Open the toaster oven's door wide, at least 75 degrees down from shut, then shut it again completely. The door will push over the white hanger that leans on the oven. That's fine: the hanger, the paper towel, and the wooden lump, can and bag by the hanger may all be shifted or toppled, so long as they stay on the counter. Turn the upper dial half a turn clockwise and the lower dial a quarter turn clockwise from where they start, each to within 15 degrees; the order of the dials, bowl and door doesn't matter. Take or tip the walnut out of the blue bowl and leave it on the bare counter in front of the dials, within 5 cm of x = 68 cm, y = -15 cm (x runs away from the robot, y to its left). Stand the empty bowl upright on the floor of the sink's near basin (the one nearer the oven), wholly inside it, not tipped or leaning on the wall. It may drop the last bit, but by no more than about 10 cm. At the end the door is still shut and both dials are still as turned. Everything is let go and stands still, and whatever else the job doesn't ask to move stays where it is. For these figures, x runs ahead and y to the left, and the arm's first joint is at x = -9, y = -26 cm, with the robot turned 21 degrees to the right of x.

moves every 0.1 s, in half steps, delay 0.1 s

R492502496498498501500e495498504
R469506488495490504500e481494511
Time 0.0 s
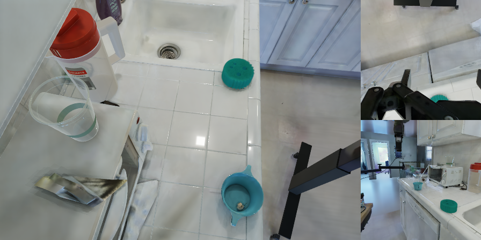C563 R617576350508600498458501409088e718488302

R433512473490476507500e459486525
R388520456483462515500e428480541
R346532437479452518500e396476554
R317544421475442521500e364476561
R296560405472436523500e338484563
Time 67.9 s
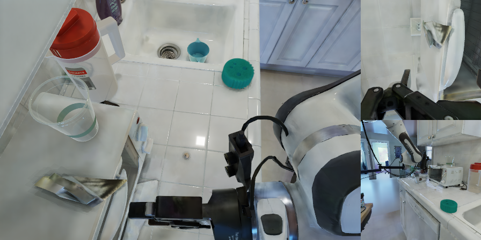C563 R482598258402520501520598495088e630521298

R501510492
R496502498
R494500499
R494500499
R494502499
R494502502
R494502502
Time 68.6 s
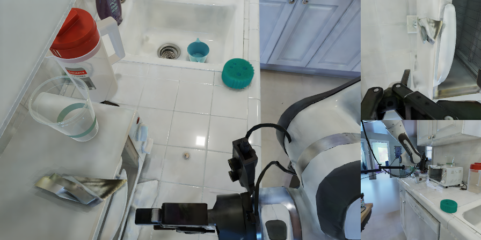C563 R483600256402520501520598495088e630521297

R494502502
R494502499
R496502498
R495502496
R498502497
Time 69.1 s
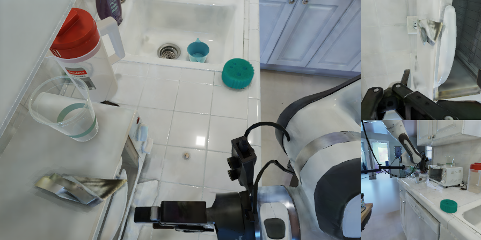C563 R483600257402520501520598495088e629521298

hold
hold
hold
hold
hold
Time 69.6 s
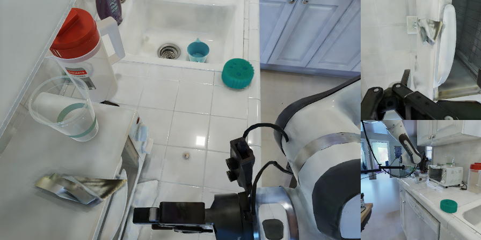C563 R483600257402520501520598495088e629521298

hold
hold
hold
hold
hold
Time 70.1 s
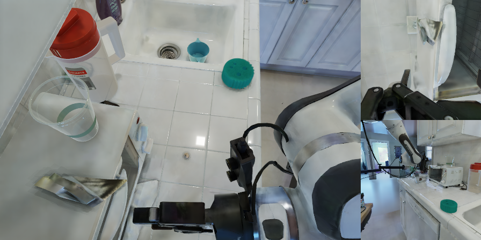C563 R483600257402520501520598495088e629521298

hold
hold
hold
hold
hold
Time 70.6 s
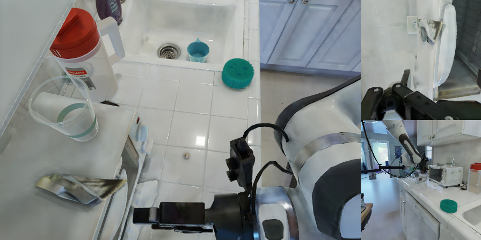C563 R483600257402520501520598495088e629521298

done
